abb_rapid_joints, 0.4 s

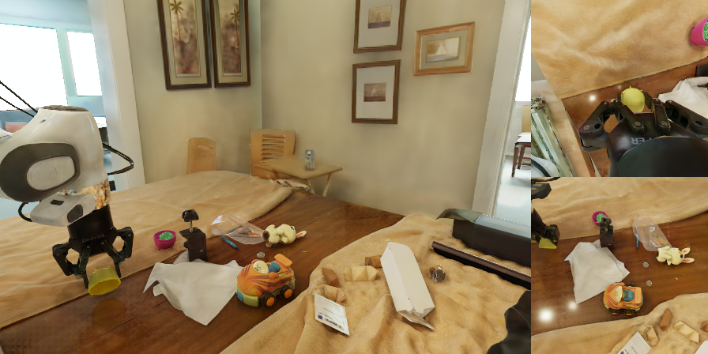R joints -7 3 39 -160 9 168 123, 345 224 43, 7 12 -99, 98 -17 5, 54. Camera 203 -447 417, 63 73 -27, 75 -66 -1
MoveAbsJ [-7.0,2.7,39.3,-159.8,9.2,168.1,123.2], vmax, fine, tool0;
g_MoveTo 54.1;

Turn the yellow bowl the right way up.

MoveAbsJ [1.0,11.0,37.7,-142.9,-40.7,129.2,165.1], vmax, fine, tool0;
g_MoveTo 13.9;
